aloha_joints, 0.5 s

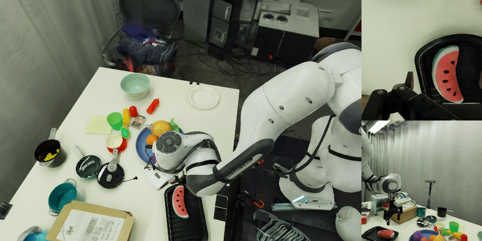R joints 12 10 7 -130 -3 140 -81, 503 164 121, -1 -3 -100, -98 -21 2, 88. Camera 403 452 975, 15 -57 -81, -97 -25 0
[0.203, 0.178, 0.118, -2.264, -0.054, 2.435, -1.416, 1.00]

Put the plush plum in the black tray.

[0.124, 0.307, 0.044, -2.005, 0.036, 2.207, -1.280, 1.00]
